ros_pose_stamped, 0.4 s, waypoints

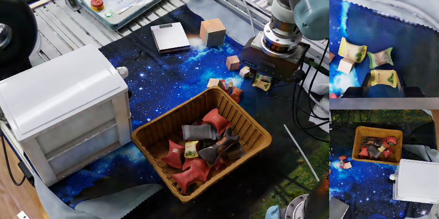R 419 -218 23, 0 -1 -100, -96 -27 0, 44. Camera 123 411 724, 46 -40 -79, -65 -76 1
pose: {position: {x: 0.4194, y: -0.2183, z: 0.0228}, orientation: {x: 0.797, y: -0.604, z: 0.005, w: 0.005}}
gripper: {position: 0.0439}

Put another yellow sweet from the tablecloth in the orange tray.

pose: {position: {x: 0.4198, y: -0.2101, z: 0.0891}, orientation: {x: 0.797, y: -0.604, z: 0.005, w: 0.005}}
gripper: {position: 0.0385}
